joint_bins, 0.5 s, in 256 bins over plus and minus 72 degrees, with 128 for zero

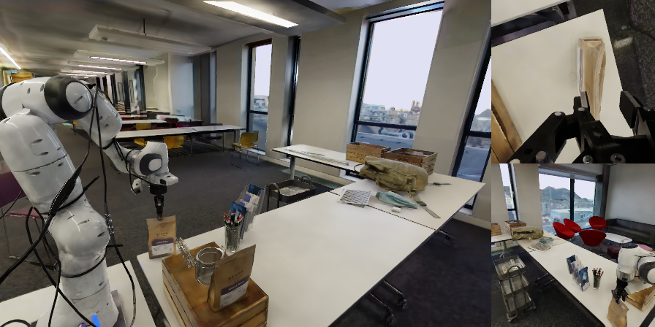R joints 13 -15 30 -152 11 137 51, 299 274 197, -3 -2 -100, 29 96 -2, 39. Camera 14 -739 717, 58 77 -26, 80 -59 3

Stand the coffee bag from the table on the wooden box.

127 132 129 127 125 133 130 115
